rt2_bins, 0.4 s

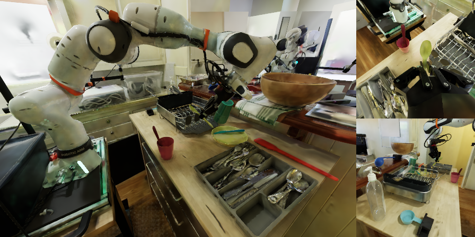R 534 -226 174, -48 42 -77, 66 75 0, 15. Camera 182 -650 426, 42 79 -44, 87 -49 -5

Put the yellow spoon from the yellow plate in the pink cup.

0 91 138 132 148 150 123 254
